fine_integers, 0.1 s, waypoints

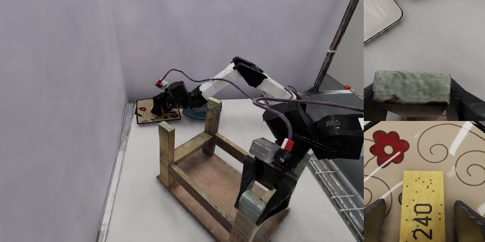R 659 -438 27, 76 -57 -30, -60 -80 0, 61. L 432 247 229, 73 61 -32, 63 -77 -2, 48. Camera 583 472 644, -5 -79 -61, -100 6 0
65897,-43781,2732,21559,-7111,15781,6095,43207,24736,22874,-21352,-7441,-15266,4770

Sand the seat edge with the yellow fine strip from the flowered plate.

65910,-43776,2731,21693,-7018,15634,5362,43173,24734,22880,-21284,-7512,-15223,501
